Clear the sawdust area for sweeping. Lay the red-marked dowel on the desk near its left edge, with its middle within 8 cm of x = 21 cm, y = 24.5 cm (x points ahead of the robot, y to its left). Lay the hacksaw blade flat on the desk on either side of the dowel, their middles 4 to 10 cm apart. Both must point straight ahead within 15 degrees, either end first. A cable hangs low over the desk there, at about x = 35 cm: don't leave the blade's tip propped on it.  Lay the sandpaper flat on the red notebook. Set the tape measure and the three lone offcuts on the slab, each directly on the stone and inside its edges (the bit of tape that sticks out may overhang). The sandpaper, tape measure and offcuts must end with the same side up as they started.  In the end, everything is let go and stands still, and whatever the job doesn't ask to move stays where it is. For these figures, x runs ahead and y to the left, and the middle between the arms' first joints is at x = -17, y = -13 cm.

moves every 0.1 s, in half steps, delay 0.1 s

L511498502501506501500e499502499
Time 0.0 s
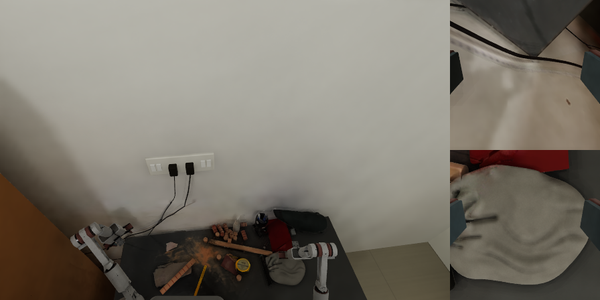C546 R583799361501596529600498503079e600787283 L378795376498595530429520432079e415779300

R503504497 L543490504502520504500e498504493
R503504497 L579484506502540507500e495508487
R503502497 L616482502503560508500e492512482
L644486484502574513500e489516476
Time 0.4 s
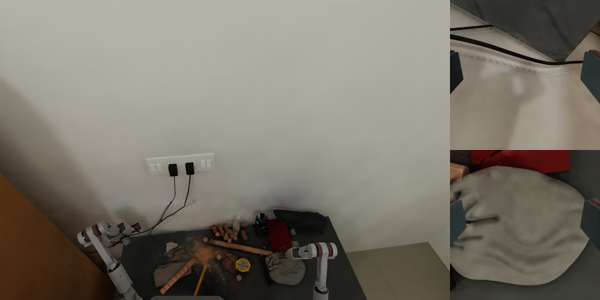C546 R583799361501596529600498503079e600787283 L394791378502594533412518456079e413781298

L660496460499584516500e485518472
L665510435495590517500e482520469
L655524410492590517500e480520468
L638534390491588516500e482520467
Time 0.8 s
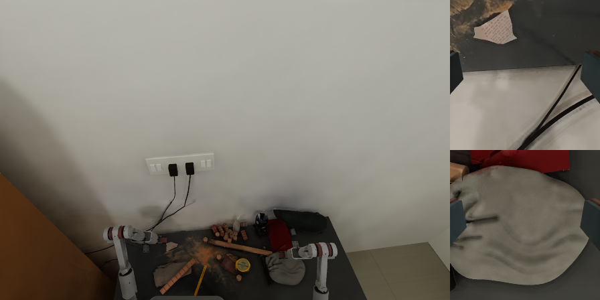C546 R583799360501596529600498503079e600787283 L428793365510596526402506519079e410784293

L610540382489580517500e482518469
L581538390489568515500e485514475
L555530412490552510500e488510483
L529518445493530507500e493506490
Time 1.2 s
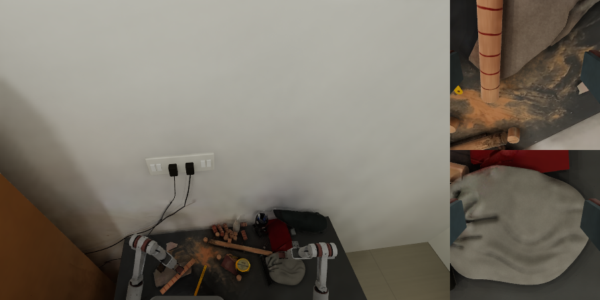C546 R583799360501596529600498503079e600787283 L447801343510599512423500564079e406787288

L511506477497512503500e498502496
L504500496
hold
hold
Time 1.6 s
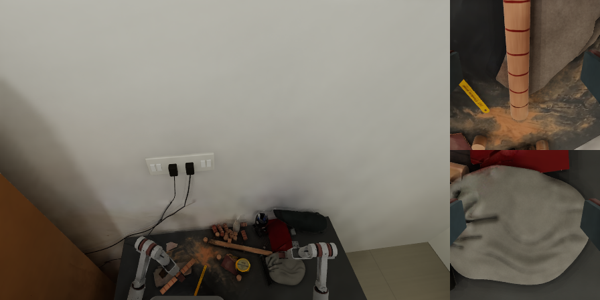C546 R583799360501596529600498503079e600787283 L448802340509599511427499568079e405788287

hold
L501510496500500497460
L503522494500502497460
L501528493500502500469
L501520496500500500488
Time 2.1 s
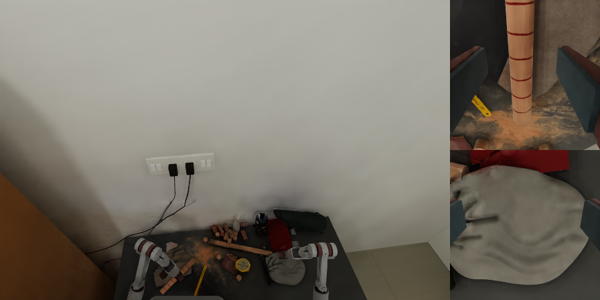C546 R583799360501596529600498503079e600787283 L448805339510599511427500569038e404789284

L501520496
L500526497e481506491
L500528497e480506489
L497518500
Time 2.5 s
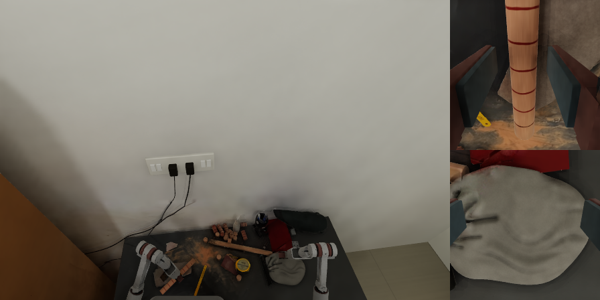C546 R583799360501596529600498503079e600787283 L448810339510599511427500569037e402790281

L499510499
L500508500
L501504499500500500475
L501500499500500500475
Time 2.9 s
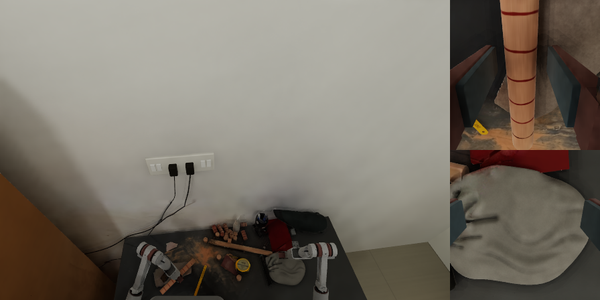C546 R583799360501596529600498503079e600787283 L448812339510599511427500569029e400790280

L500500500500500500483
L500500500500500500491
L500498500500500500491
L500500500500500500491
L501482501
L500464500
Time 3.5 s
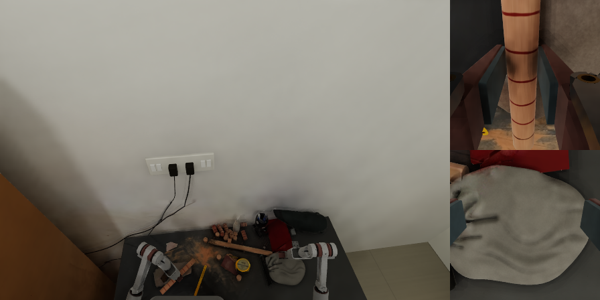C546 R583799360501596529600498503079e600787283 L448812338509599510427500569022e401790282

L475444507500484500490
L448432512500466500490
L466458510501478499490
L493488504
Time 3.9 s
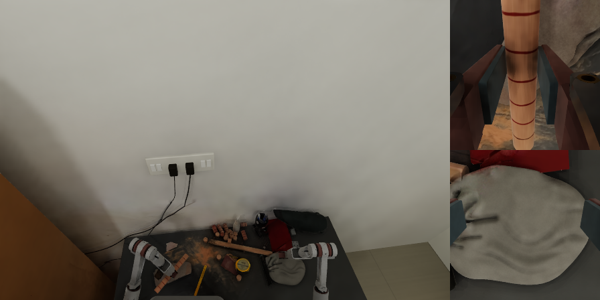C546 R583799360501596529600498503079e600787283 L441800340508599512418500557022e403788287

hold
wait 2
L490500507500496500490e500500497
L464504524501482496490e500504486
L425512539503466494490e496508472
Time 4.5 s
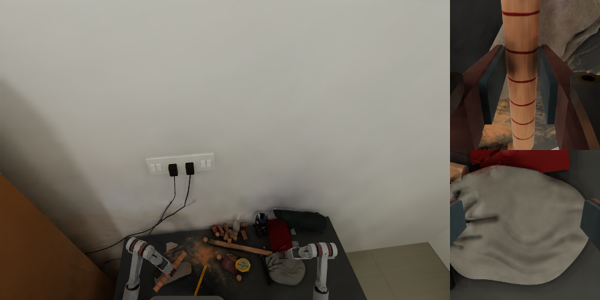C546 R583799360501596529600498503079e600787283 L438801342509599512415501553022e403788285

L384524545501454496490e494508462
L351536536500448497490e494510456
L331544517497446500490e493508455
L333546495494448503490e493506461
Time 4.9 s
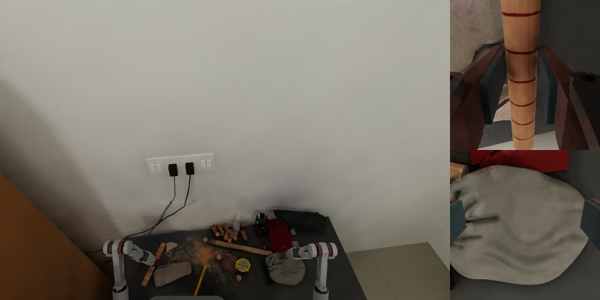C546 R583799360501596529600498503079e600787283 L409807350505599516402502519022e402790278

L361540482495458506490e495506468
L413526482496476504490e495504479
L467510488499492501490e498502490
L494502497
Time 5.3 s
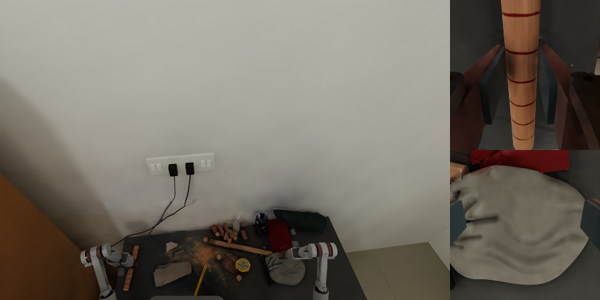C546 R583799360501596529600498503079e600787283 L390813348500599514400500499022e401791273

hold
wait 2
L499514499
L499524499
L500520497
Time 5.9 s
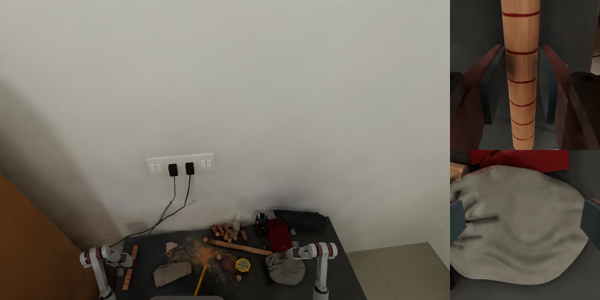C546 R583799360501596529600498503079e600787283 L389815348499599515400499499022e401791272

L501512499
L500508500
L501504499499500499517e487502499
L500500500499500499517e487502502
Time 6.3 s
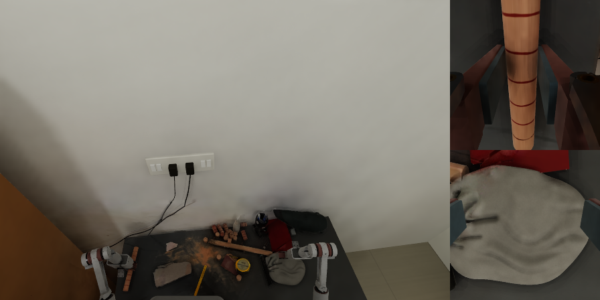C546 R583799360501596529600498503079e600787283 L390817348500599514400500499024e401791270

L497500500500500500514
hold
hold
hold
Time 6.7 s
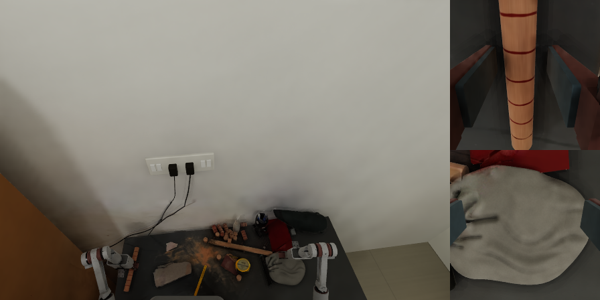C546 R583799360501596529600498503079e600787283 L389817348500599514400500499037e400791272

hold
L500476500
L500452500
L527442500497510500489
L554442492493522502489
L537466499496514502492
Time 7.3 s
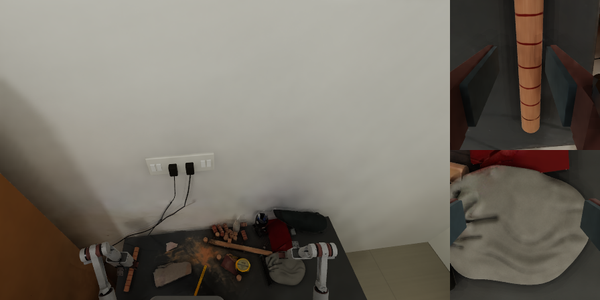C546 R583799360501596529600498503079e600787283 L394806346500600510400500507027e399790278

L510490504
hold
hold
L511500502500502500500e502500504
L547502511499506499500e510498507
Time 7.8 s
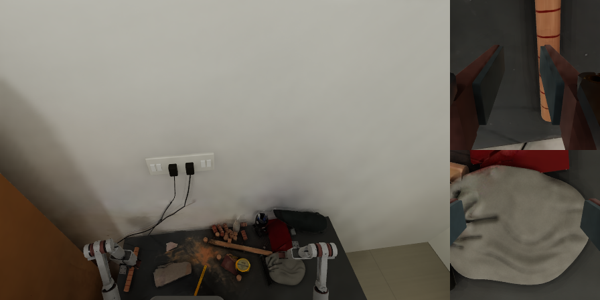C546 R583799360501596529600498503079e600787283 L397805346500600510400499509027e401789282

L591506517498508496500e520496511
L631508515497512494500e529494513
L659510506494516495500e535492516
L677512492496518496500e537490519
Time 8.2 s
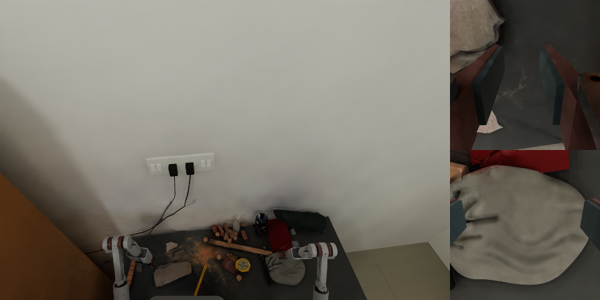C546 R583799360501596529600498503079e600787283 L422807349504600507401503516027e405788284

L680514477496518499500e539490517
L671516460493516502500e540488518
L652518448493514504500e537488519
L628522442496512507500e532488516
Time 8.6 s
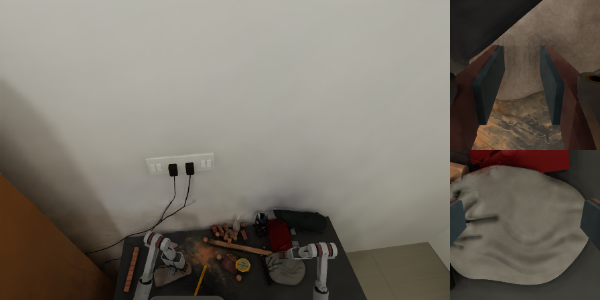C546 R583799360501596529600498503079e600787283 L458811341504600502403504525027e413786288

L600522446497508509500e524490512
L568518457499506507500e519492512
L539512473499504504500e510494507
L515504490e506498503
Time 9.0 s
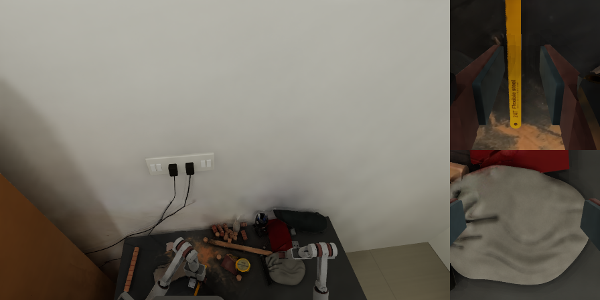C546 R583799360501596529600498503079e600787283 L473815332499600500405499530027e417784290

hold
hold
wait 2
L500508500e500502494
L500522500e499506483
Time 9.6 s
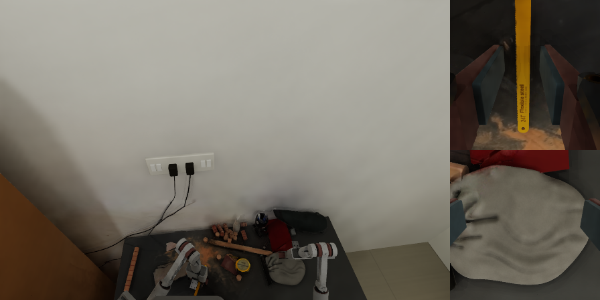C546 R583799360501596529600498503079e600787283 L474815332500600500404500529027e417785289

L499524499500502500500e501506479
L497512497e500504489
hold
hold
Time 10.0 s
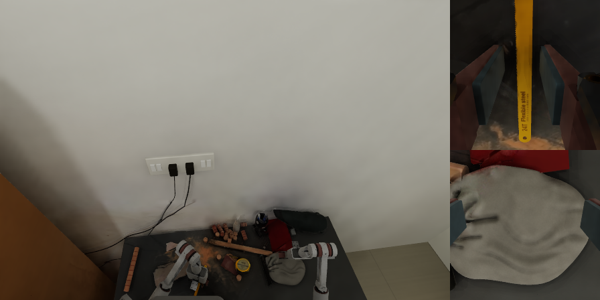C546 R583799360501596529600498503079e600787283 L474818332500600500405500530027e417785287

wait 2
L501502499
L503504500
L501504501
L500504500e486498517
L500504500e484498520
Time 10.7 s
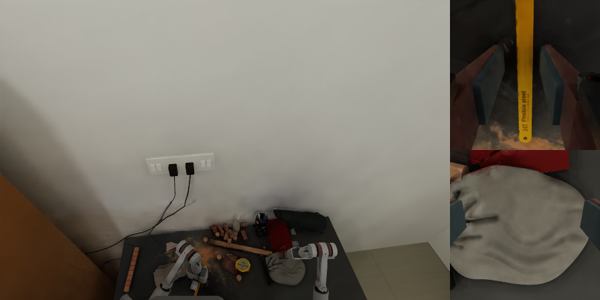C546 R583799360501596529600498503079e600787283 L475818331500600500405500531027e417785288

L497504503
L500506500
hold
L500500500
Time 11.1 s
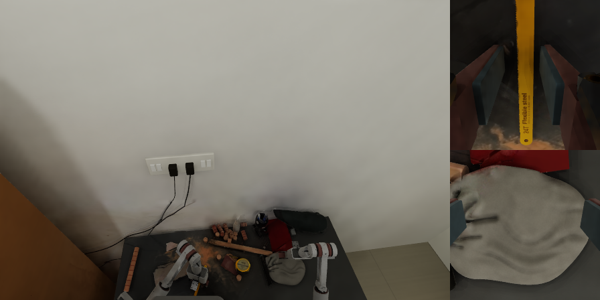C546 R583799360501596529600498503079e600787283 L474819332500600500405500531027e415785289

hold
L500498500
L499498499
hold
L500500500500500500474
L500502500500500500474
L500502500500500500485
L499502501500500500495
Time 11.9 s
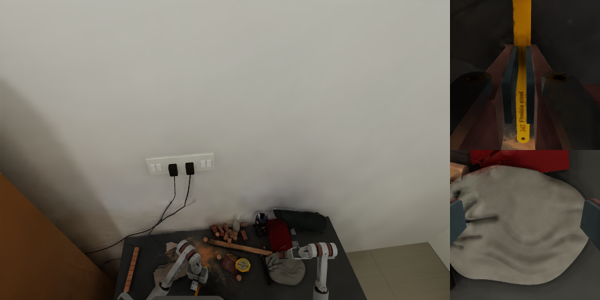C546 R583799360501596529600498503079e600787283 L474818332500600500405500530005e415785290

L500476500
L500448500
L475442512e486486547
L450446522e466488554
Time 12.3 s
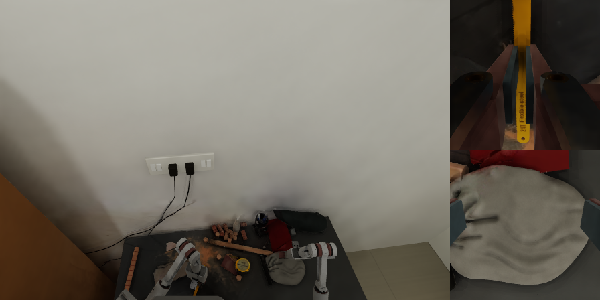C546 R583799360501596529600498503079e600787283 L473811331500600499405500531005e415784293

L460472520
L490492507
hold
hold
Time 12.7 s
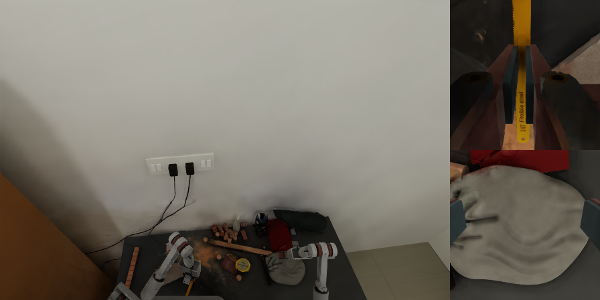C546 R583799360501596529600498503079e600787283 L467807335500600500405499530005e412783298

L495500506e499500499
L477498525500496497496e494502495
L449498548501490496496e488506492
L422500564501484496496e483508489
L395502572501480496496e478508488
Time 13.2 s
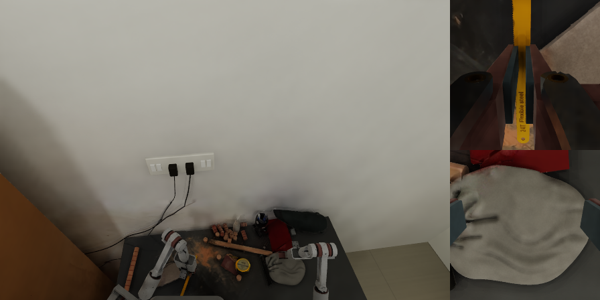C546 R583799360501596529600498503079e600787283 L458807343502600501403502525005e410783296

L371508571501478499496e474510487
L351514560500478500496e471510484
L342518544499478501496e471510484
L344520527497478503496e473508485
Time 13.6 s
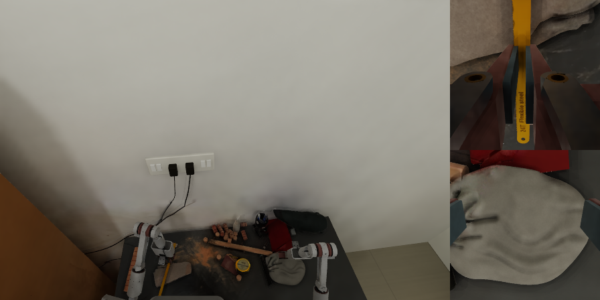C546 R583799360501596529600498503079e600787283 L428809357502600502401502510005e405785294

L362518510497480503496e477506487
L392516501497484503496e481504491
L435510497497490503496e488502495
L476504499e496500499
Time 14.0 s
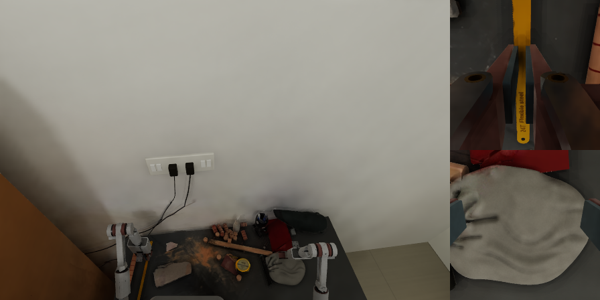C546 R583799360501596529600498503079e600787283 L405812358499600500400499499005e401786292

L497502500
L500500500
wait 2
L500512500
L500524500
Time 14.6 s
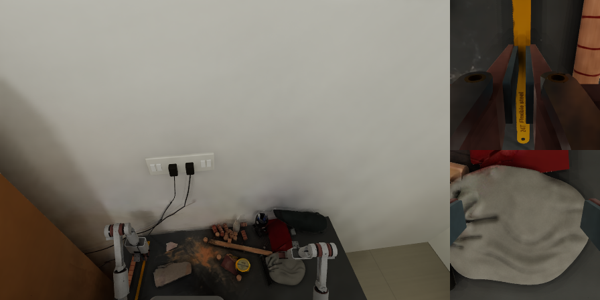C546 R583799360501596529600498503079e600787283 L404813358499600501400499499005e401787291

L500528497499502499496
L499522499
L499514499
L501510499
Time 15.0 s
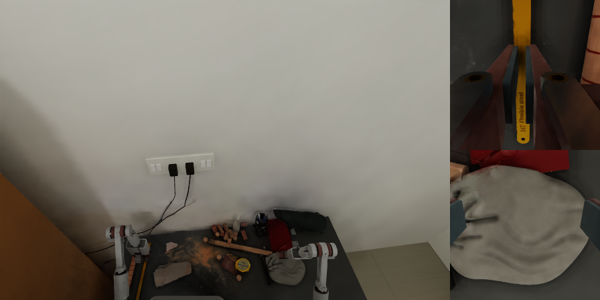C546 R583799360501596529600498503079e600787283 L404817358500600500400500499005e401788288

L500506500500500500522
L500502500500500500522
L500500500500500500518
hold
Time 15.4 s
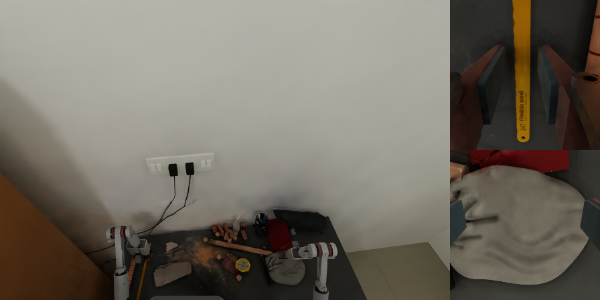C546 R583799360501596529600498503079e600787283 L404818358500600500400500499026e401788288

hold
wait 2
L500470500
L500440500
L479424505501500499540
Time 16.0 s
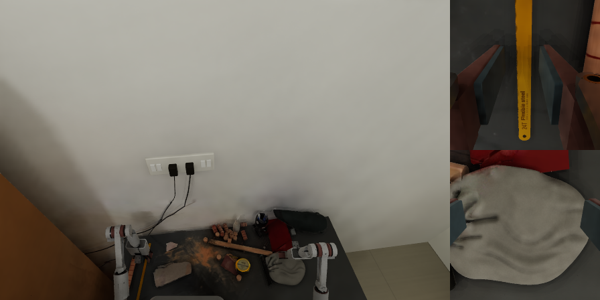C546 R583799360501596529600498503079e600787283 L404812357500600499400500499026e399786292

L459422503501500499540
L449422505501498501540
L452422505501500501522
L470454505503500500510
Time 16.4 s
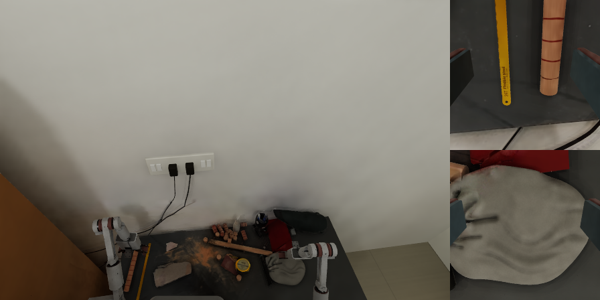C546 R583799360501596529600498503079e600787283 L395796357500600499400500500076e395783301

L490486505
hold
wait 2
R475508501500494500500e489504500
R412524497499478501500e460510499
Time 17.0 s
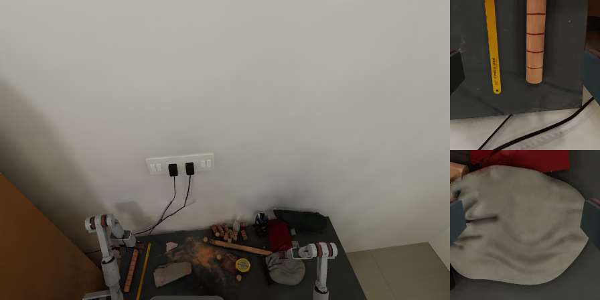C546 R582799361501596530600498504079e596788283 L393794358500600500400500499078e392781304

R335536489499460501500e426518497
R287536476500450503500e404518495
R275524465502446504500e399516491
R305510460504454504500e412510492
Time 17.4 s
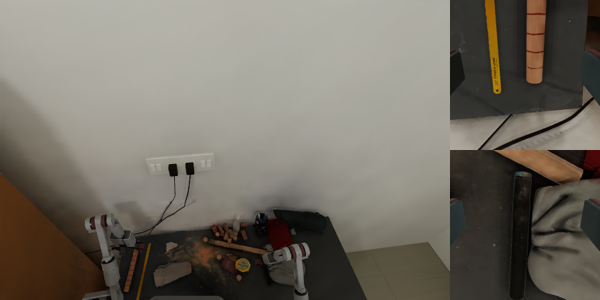C546 R542806356489595528593499537079e584791282 L393794358500600500400500499078e392781304

R373502469504470504500e445504492
R449500485501488501500e479502497
R490500496
hold
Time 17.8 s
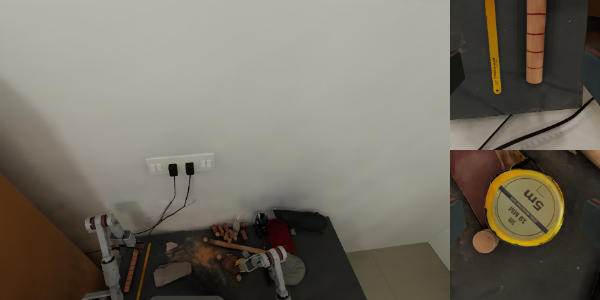C546 R526806353484595528587500549079e575792281 L393794358500600500400500499078e392781304

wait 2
R499512504500498500500
R499524507500494500500
R499528504499494501500
R500520503
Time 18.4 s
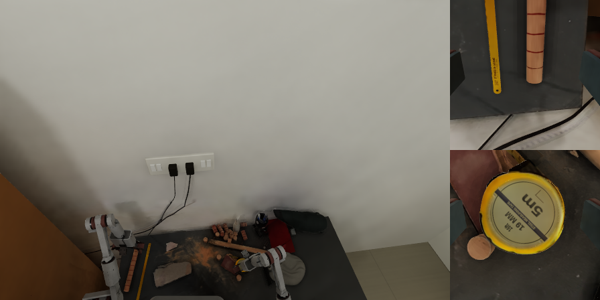C546 R525809354483595528586500551079e576792279 L393794358500600500400500499078e392781304

R501522501
R500526500
R500522497
R501512499
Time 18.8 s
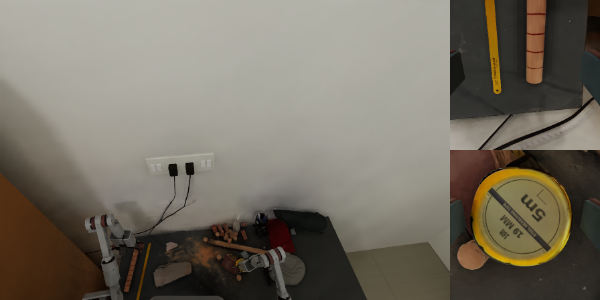C546 R525814354483595528586501551079e577792276 L393794358500600500400500499078e392781304

R501508499
R501504499500498500481
R500502500500498500481
R500500500500500500486
